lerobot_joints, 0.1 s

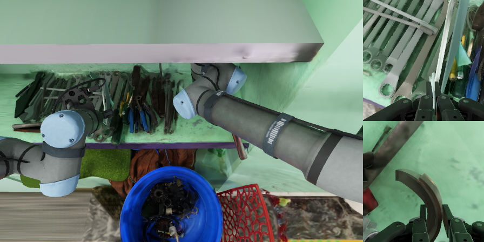R joints -45 -133 -72 -63 78 167, 670 -74 58, 17 -12 -98, -81 54 -20, 23. L joints -102 -95 -133 -9 107 -33, 496 307 140, 57 17 -81, 39 -92 9, 3. Camera 148 2 756, 48 1 -87, 4 -100 0
{"right_j1.pos": -45.4, "right_j2.pos": -133.1, "right_j3.pos": -71.6, "right_j4.pos": -63.2, "right_j5.pos": 78.2, "right_j6.pos": 167.4, "right_grip.pos": 26, "left_j1.pos": -102.5, "left_j2.pos": -94.8, "left_j3.pos": -133.1, "left_j4.pos": -9.1, "left_j5.pos": 106.7, "left_j6.pos": -32.8, "left_grip.pos": 4}

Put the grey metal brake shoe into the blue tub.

{"right_j1.pos": -45.3, "right_j2.pos": -132.4, "right_j3.pos": -71.4, "right_j4.pos": -63.9, "right_j5.pos": 78.2, "right_j6.pos": 167.6, "right_grip.pos": 0, "left_j1.pos": -102.5, "left_j2.pos": -94.8, "left_j3.pos": -133.1, "left_j4.pos": -9.1, "left_j5.pos": 106.7, "left_j6.pos": -32.8, "left_grip.pos": 0}
